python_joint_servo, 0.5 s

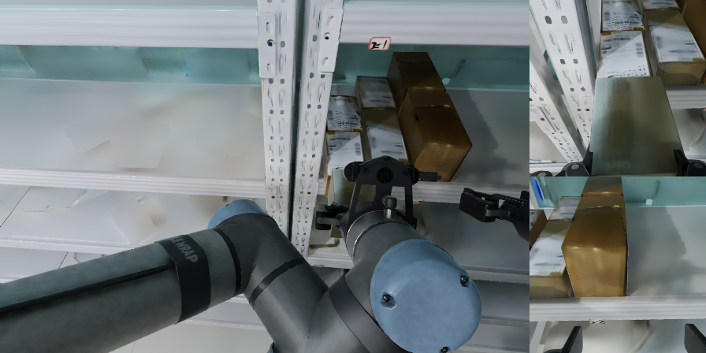R joints -73 -56 -140 -20 77 9, 448 -368 104, 82 1 -57, 2 -100 0, 87. L joints -139 -94 -109 -31 125 -39, 410 -142 83, 75 1 -66, 1 -100 0, 63. Camera 76 -43 530, 66 10 -75, 13 -99 -3
right.servo_j([-1.281, -0.976, -2.441, -0.357, 1.348, 0.150])
right.gripper.move(0.087)
left.servo_j([-2.429, -1.645, -1.902, -0.536, 2.182, -0.673])
left.gripper.move(0.063)

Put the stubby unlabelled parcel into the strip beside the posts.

right.gripper.move(0.088)
left.servo_j([-2.389, -1.704, -1.879, -0.437, 2.186, -0.607])
left.gripper.move(0.023)
